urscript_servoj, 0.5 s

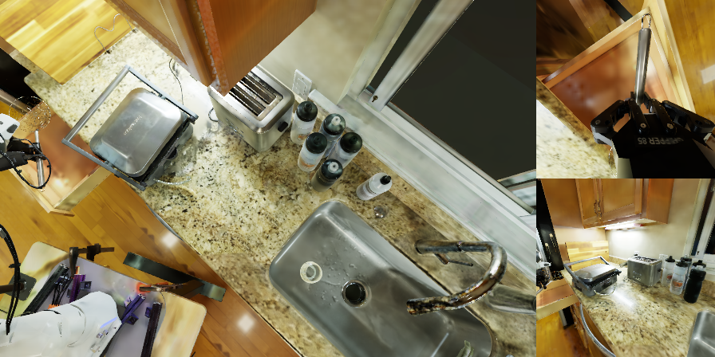R joints 31 40 19 -107 -22 143 27, 404 480 -15, 0 -2 -100, -61 79 -1, 21. Camera 388 -459 1001, 23 8 -97, 34 -94 0
servoj([0.5476, 0.7019, 0.3325, -1.8666, -0.3822, 2.5012, 0.4678])
rq_move(192)

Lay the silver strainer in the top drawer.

servoj([0.6094, 0.9069, 0.2590, -1.7566, -0.4266, 2.6184, 0.5001])
rq_move(254)
